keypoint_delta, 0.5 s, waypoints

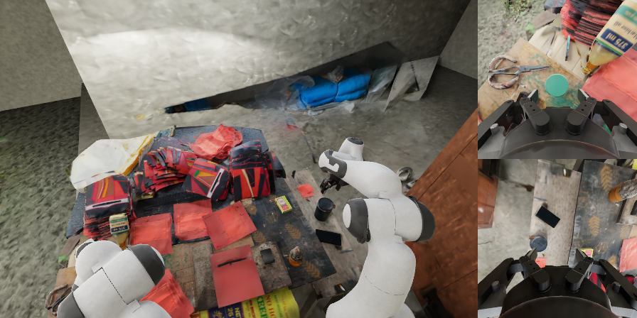R 475 985 804, -8 100 -3, -93 -9 -35, 85. L -599 1088 456, -28 93 24, 65 0 76, 85. Camera 1194, 0 69 73, 100 0 0

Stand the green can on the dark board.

R500500500505500501496499498 L487519510496501495501499502
